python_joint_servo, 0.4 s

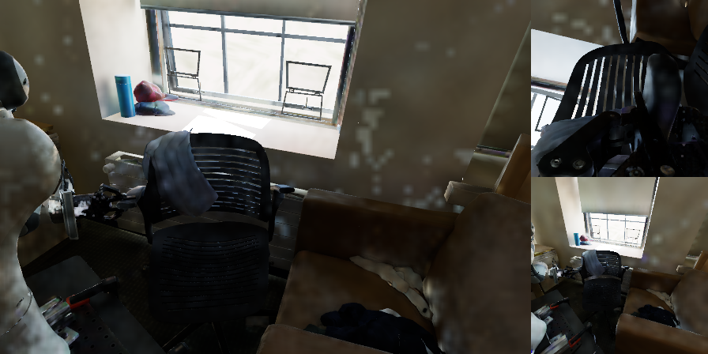R joints 75 71 -3 -88 -75 91 54, 411 413 248, 87 -49 -4, -15 -18 -97, 23. Camera 17 -418 807, 71 53 -47, 62 -78 7
arm.servo_j([1.308, 1.234, -0.059, -1.542, -1.312, 1.584, 0.946])
arm.gripper.move(0.023)

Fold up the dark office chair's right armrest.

arm.servo_j([1.340, 1.152, -0.040, -1.699, -1.325, 1.605, 0.971])
arm.gripper.move(0.000)
